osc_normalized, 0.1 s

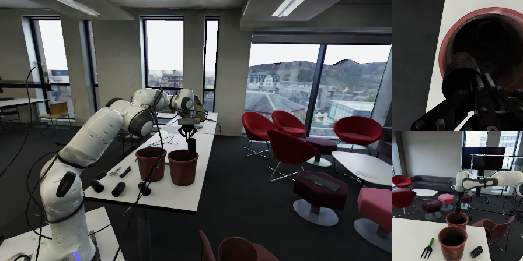R 703 288 309, 6 2 -100, -87 50 -4, 5. Camera 38 -740 735, 56 78 -28, 82 -57 3

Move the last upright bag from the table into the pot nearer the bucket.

[0.004, 0.004, -0.017, 0.001, 0.005, -0.003, 0.99]
